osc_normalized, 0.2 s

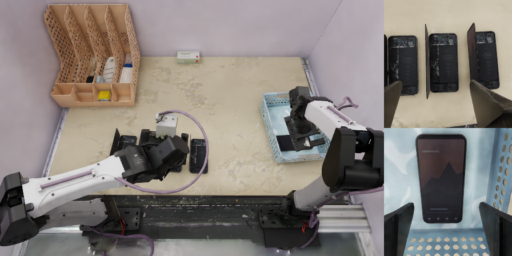R 278 -381 58, 2 -49 -87, -100 -8 2, 88. L 205 106 149, 77 -9 -63, -12 -99 -1, 88. Camera -111 33 859, 48 -1 -88, -2 -100 1

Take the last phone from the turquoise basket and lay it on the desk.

[0.000, -0.001, -0.062, 0.000, 0.000, 0.000, -1.00, 0.000, 0.000, 0.000, 0.000, 0.000, 0.000, -1.00]
